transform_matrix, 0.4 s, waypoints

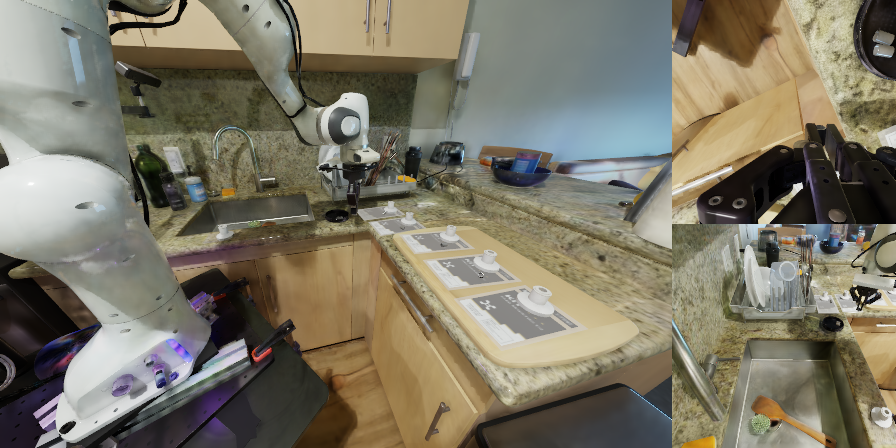R 569 -48 249, -1 -3 -100, 89 46 -2, 9. Camera 41 -440 534, 66 60 -46, 66 -75 -2
matrix: -0.462 0.887 -0.005 0.569 0.886 0.462 -0.032 -0.048 -0.026 -0.019 -0.999 0.249; gripper: 0.009

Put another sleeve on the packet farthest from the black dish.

matrix: -0.606 0.795 -0.007 0.524 0.796 0.606 -0.001 -0.218 0.003 -0.006 -1.000 0.265; gripper: 0.000
